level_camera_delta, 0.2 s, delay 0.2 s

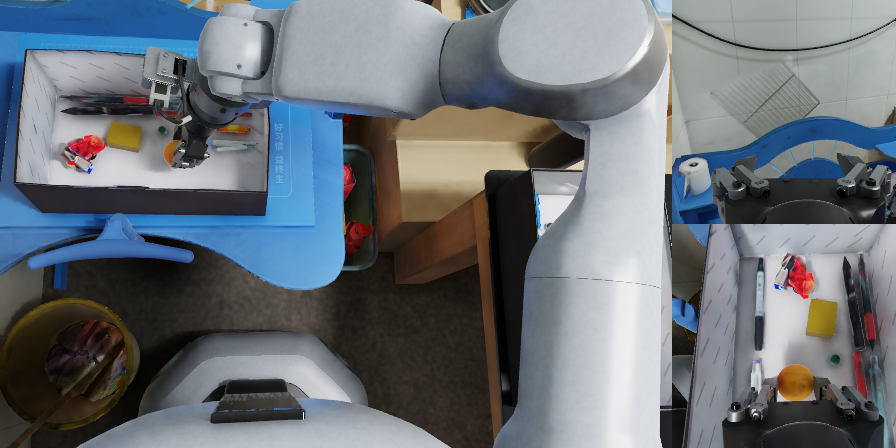R -129 844 286, -36 93 -7, -1 7 100, 38. L -334 579 249, 23 26 94, 97 0 -24, 90. Camera 906, 13 97 21, 99 -13 0

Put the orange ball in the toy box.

R528402484500500501462
